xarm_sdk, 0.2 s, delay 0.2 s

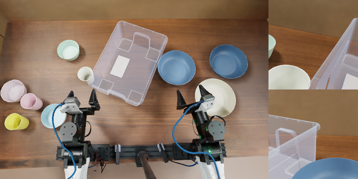R 242 -205 199, 97 23 0, 23 -97 -9, 98. L 245 246 184, 100 -2 -8, 0 -97 23, 98. Camera 28 29 898, 30 0 -95, -2 -100 0
right.set_servo_cartesian([241.9, -204.8, 198.5, -90.1, -84.9, -76.6])
right.set_gripper_position(850)
left.set_servo_cartesian([244.5, 246.1, 184.0, 108.4, -75.7, 70.9])
left.set_gripper_position(850)

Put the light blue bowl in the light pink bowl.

left.set_servo_cartesian([242.6, 252.4, 194.9, 138.5, -72.7, 43.1])
left.set_gripper_position(715)
